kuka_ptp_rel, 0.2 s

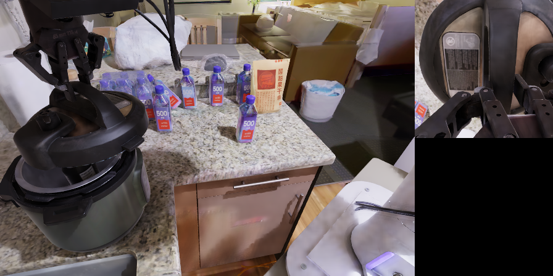R joints 21 10 17 -101 -5 117 21, 509 390 337, 8 5 -100, -34 94 2, 31. Camera 68 444 522, 61 -50 -62, -63 -78 0

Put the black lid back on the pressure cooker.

PTP_REL {A1 1.67, A2 2.59, A3 0.48, A4 3.42, A5 -1.06, A6 -1.11, A7 2.09}
GRIP(0.2)
